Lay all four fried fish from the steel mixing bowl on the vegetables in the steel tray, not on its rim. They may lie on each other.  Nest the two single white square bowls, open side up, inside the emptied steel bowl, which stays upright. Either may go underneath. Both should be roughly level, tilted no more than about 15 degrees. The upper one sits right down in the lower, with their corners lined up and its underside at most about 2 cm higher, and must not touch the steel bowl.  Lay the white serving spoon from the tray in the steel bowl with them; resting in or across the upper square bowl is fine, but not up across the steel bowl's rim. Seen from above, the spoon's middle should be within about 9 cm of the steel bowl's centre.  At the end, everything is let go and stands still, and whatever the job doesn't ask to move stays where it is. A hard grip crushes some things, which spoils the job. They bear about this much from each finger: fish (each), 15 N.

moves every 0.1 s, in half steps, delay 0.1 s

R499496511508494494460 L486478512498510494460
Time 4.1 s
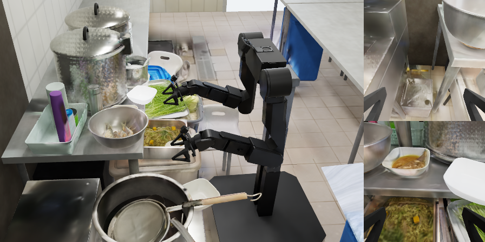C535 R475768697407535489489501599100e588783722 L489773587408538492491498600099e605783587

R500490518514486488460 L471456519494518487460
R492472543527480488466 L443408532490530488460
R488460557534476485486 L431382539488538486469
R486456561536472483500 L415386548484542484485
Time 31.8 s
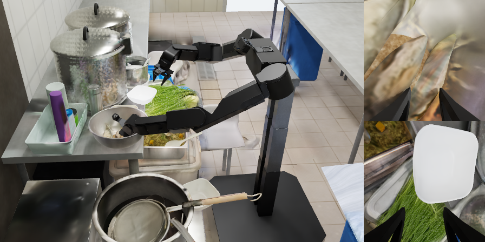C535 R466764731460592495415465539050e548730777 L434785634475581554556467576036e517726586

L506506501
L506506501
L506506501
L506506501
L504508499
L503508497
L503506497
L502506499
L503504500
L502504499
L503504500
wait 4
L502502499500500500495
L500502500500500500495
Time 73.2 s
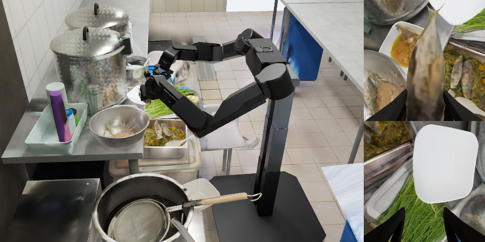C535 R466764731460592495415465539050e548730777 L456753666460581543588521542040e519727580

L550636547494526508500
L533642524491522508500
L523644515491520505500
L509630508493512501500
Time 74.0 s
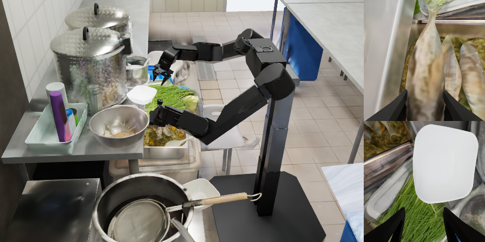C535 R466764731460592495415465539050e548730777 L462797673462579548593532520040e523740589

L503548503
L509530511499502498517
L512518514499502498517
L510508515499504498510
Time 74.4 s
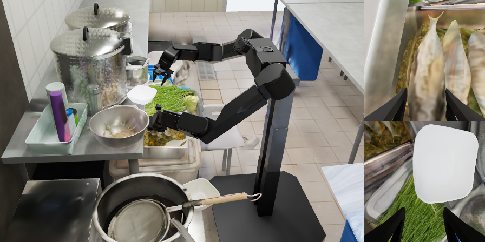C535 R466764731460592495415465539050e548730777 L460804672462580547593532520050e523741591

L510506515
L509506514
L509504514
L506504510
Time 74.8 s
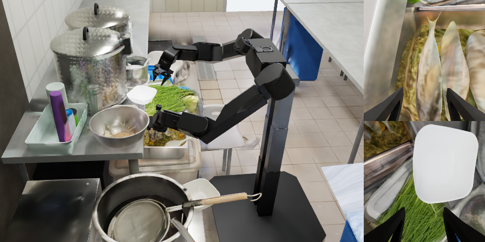C535 R466764731460592495415465539050e548730777 L461804672463580547593531520055e523741592

L505504506
L505502506
L504502505
L503502503
hold
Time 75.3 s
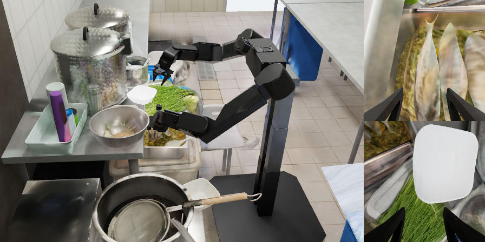C535 R466764731460592495415465539050e548730777 L461804673463580547593531519055e523741592

hold
hold
L510478502
L515452503
L514420504505496503500
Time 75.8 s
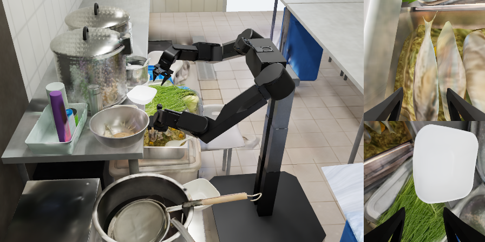C535 R466764731460592495415465539050e548730777 L463803674464581546593531518055e523741592

Re495470512 L503402495507488505500
Re494464515 L494380484508480506500
R503496510 L490360488508478509500
R499496498 L488346492510478509500
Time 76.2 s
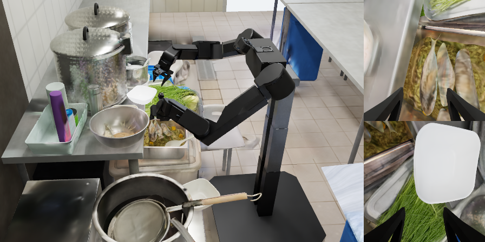C535 R466765732461592496415465539050e547726778 L465785674458581542591532528055e524741587

R498498491 L481346487509476511500e495488488
R499498493e494472508 L450354461509472514500e490478485
R501498494e494468508 L428370445512468514500
R505500509 L407414419507468512500
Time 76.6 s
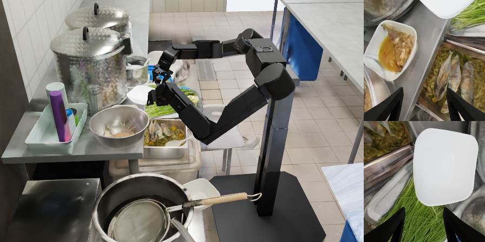C535 R466764730460592494415465540050e547725779 L460761670448577537582534546055e523739585

R501502504 L392448408506470510500
R502504499 L382482387502466506500
R500504497 L378496375501464504500
Re495476507 L379498377501466504500
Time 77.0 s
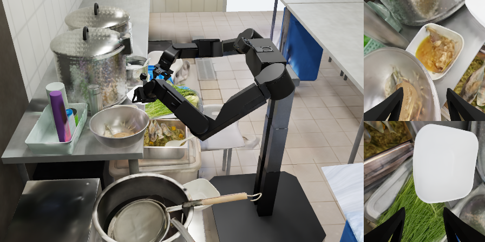C535 R466765731460592495415465539050e547723779 L442752658437571530571537560055e520732583

Re495474507 L382496380501468504500
R499496508 L395528390503470503500
L410562401501474502500
R500506469 L446600433500482497500
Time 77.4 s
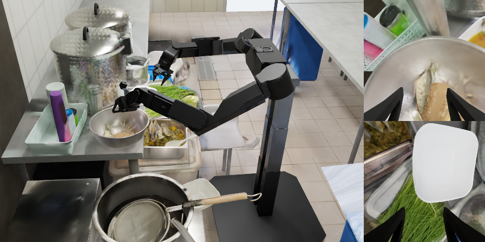C535 R466764731460592496415465539050e546720780 L420755638428567520556539573055e518726583

R498510442 L475616461499490496500
R500512422497496497500 L494600477498496494500
R499512415496494498500e460510471 L501580479496496493500
R497504450e474496485 L496534480
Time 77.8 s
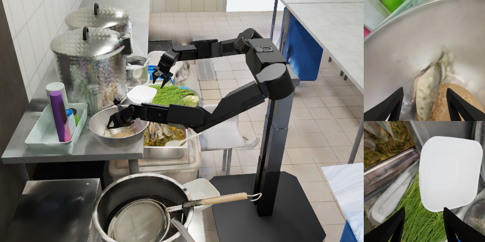C535 R466766724461592496416466541050e543723777 L414773633428567517554539575055e517727588

R499500480 L496506485
R498502491 L495496491
R498500491 L496494493
R498500491 L498496494
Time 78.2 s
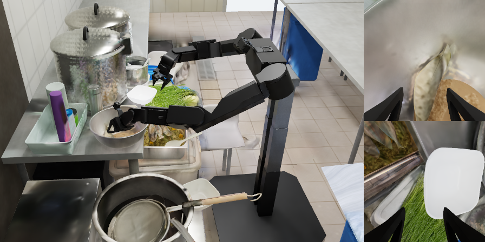C535 R466766721461592496415466540050e541723776 L414777631429568516553539575055e517727590

R498500491 L496494495
R498502491 L496496495
R499502493 L499498496
R499502496
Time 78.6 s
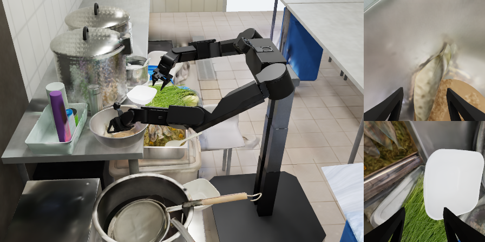C535 R466766720461592496415466540050e541722776 L414777631429568515553539575055e517727590

hold
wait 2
L496520495
L492540491501504502500
L496548485
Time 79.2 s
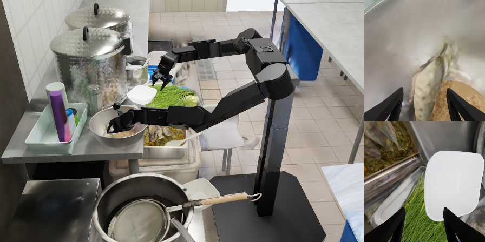C535 R465766719461592495415466540050e541722776 L414779631428567518554538575055e516727590

L496534485
L492516494
L492514496
L497516497497500497495
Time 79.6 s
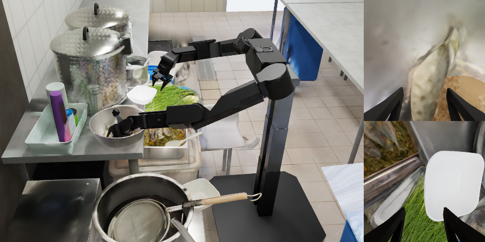C535 R465766719461592495415466540050e541722776 L412785629428567518554538575055e515725594

L503516497497498497495
L502510499499498498494
L501504504499500498494
L501506504499500498494
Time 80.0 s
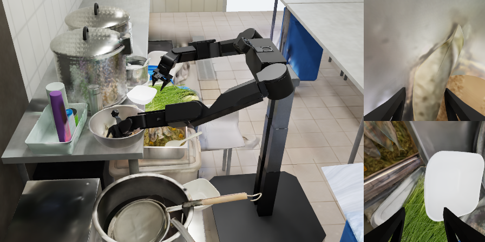C535 R465766719461592495415466540050e541722776 L412786628428568517554538575048e514724597

L504506507500502500494
L504508507499502498494
L501504504500502500495
L501502504
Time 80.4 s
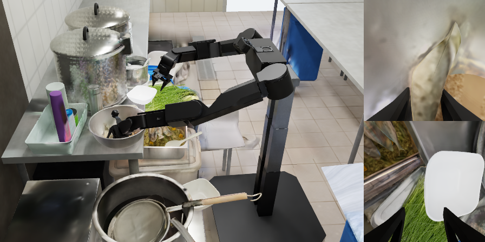C535 R465766719461592495415466540050e541722776 L412786628428568517554538575038e514723597

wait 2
L502504499
L502504499
hold
L501504502
L501506502
L501506502499500498495
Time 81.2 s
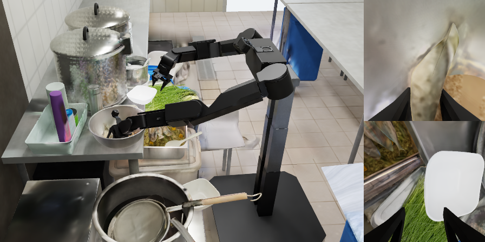C535 R465766719461592495415466540050e541722776 L412786628428567517554539575037e514723598

L503508500499498498495
L503506500
L503506503
L503508500
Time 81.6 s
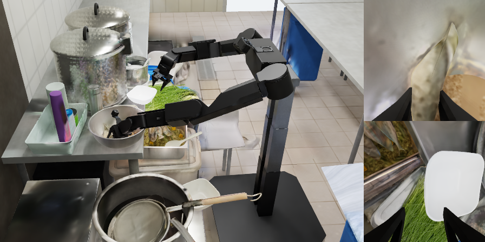C535 R465766719461592495415466540050e541722776 L411786628428567517554539575032e514723598

L503506503
L501506502
L504506502
L503506500
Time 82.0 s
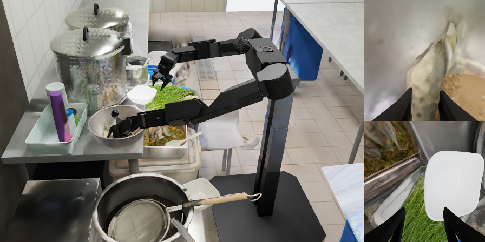C535 R465766719461592495415466540050e541722776 L411786628428567517554539575032e514723599

L503504500
L502504499500500500504
hold
L502504499500500500495
